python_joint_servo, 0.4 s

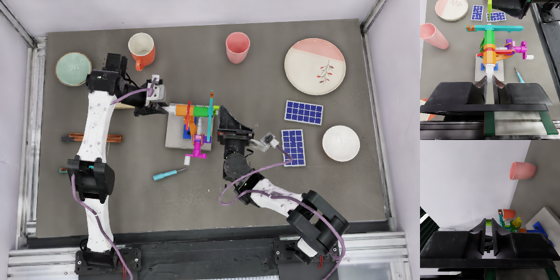R joints 46 94 42 54 53 87, 394 -70 226, 99 -13 -1, -1 -1 -100, 12. L joints -9 131 131 -85 59 84, 426 106 185, -11 -85 -51, -99 12 2, 13. Camera -14 -11 1441, 26 -1 -97, -5 -100 0
right.servo_j([0.798, 1.647, 0.731, 0.943, 0.926, 1.526])
right.gripper.move(0.012)
left.servo_j([-0.164, 2.281, 2.282, -1.489, 1.037, 1.473])
left.gripper.move(0.013)

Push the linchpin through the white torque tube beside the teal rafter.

right.servo_j([0.771, 1.647, 0.704, 0.965, 0.843, 1.528])
right.gripper.move(0.000)
left.gripper.move(0.000)
